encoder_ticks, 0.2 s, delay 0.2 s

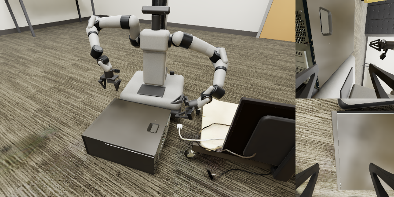R joints -60 82 -67 -124 -40 -47 -58, 303 -226 314, 1 0 -100, 7 100 0, 89. L joints -15 72 -23 -101 97 62 -40, 370 209 275, 12 -92 -38, -3 -39 92, 89. Camera 1143 247 871, -80 -21 -56, -25 97 0
1371,2983,1282,639,1589,1508,1389,89,1879,2873,1783,899,3156,2758,1599,89

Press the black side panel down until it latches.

done
